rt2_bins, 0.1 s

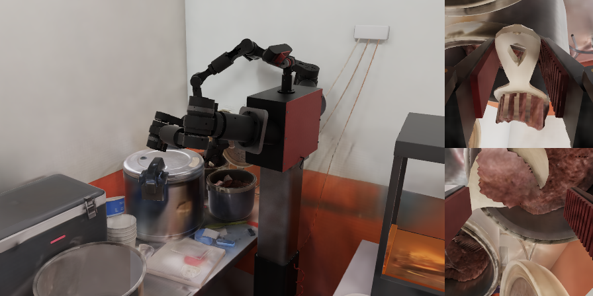R 528 -236 305, -7 -10 -99, 38 -92 6, 70. L 439 -168 235, 50 -43 -75, 56 82 -11, 32. Camera -763 1386 1045, 55 -76 -34, -81 -59 0

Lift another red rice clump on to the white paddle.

0 128 128 128 128 128 128 43 122 129 129 128 130 126 255
